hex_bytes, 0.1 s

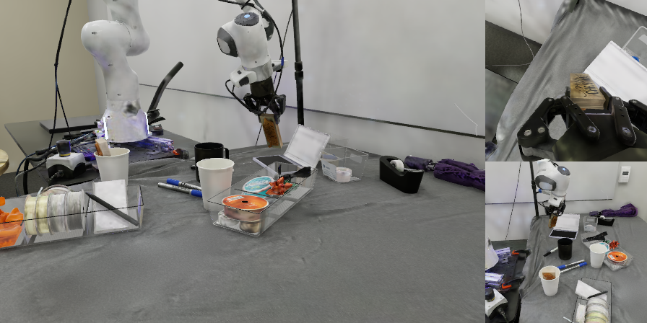R 90 212 1185, 23 88 41, 88 0 -48, 52. Camera 353, 0 29 96, 100 0 0

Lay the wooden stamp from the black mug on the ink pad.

78D803820800800800A4C
